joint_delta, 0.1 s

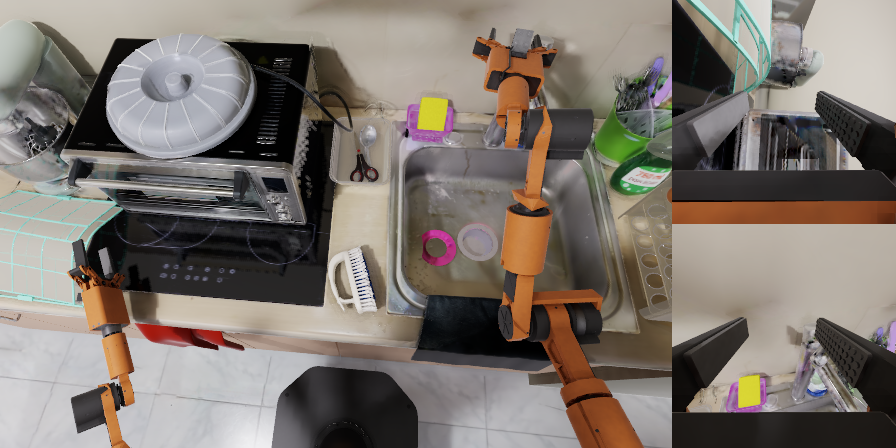R joints 157 -97 -92 -68 -21 66 13, 826 -276 501, 93 -21 -31, -21 -98 3, 71. L joints -63 -110 63 -121 -145 9 52, 426 581 264, 87 48 10, -15 6 99, 71. Camera 176 -14 1037, 40 7 -91, 9 -100 -4

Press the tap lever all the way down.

R501488497467490539500502 L500500500500500500500502
